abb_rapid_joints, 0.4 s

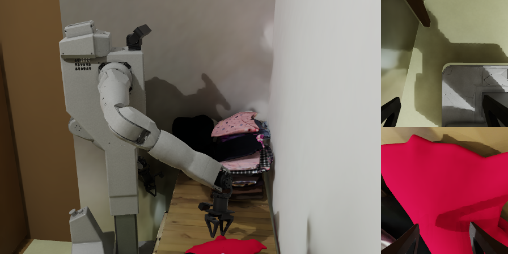R joints -59 -86 93 87 31 18 64, 391 -695 112, -14 -33 -93, 83 48 -29, 55. L joints -41 4 0 -94 4 30 -1, 172 242 -208, 37 0 -93, 0 -100 0, 89. Torso joints -166. Base. Head -16 47. Camera 123 -1966 1026, 12 93 -34, 99 -13 0
T_ROB_R: MoveAbsJ [-58.6,-85.7,93.4,86.8,30.5,18.1,63.6], vmax, fine, tool0;
T_ROB_R: g_MoveTo 54.6;
T_ROB_L: MoveAbsJ [-41.3,4.0,-0.4,-93.6,4.2,30.4,-0.8], vmax, fine, tool0;
T_ROB_L: g_MoveTo 89.1;
Set_torso [-166.5];
Set_base [0.0,0.0,0.0];
Set_head [-15.7,47.3];

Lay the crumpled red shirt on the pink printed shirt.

T_ROB_R: MoveAbsJ [-58.4,-84.4,93.6,85.2,31.2,18.1,62.2], vmax, fine, tool0;
T_ROB_R: g_MoveTo 56.0;
Set_head [-15.7,47.5];
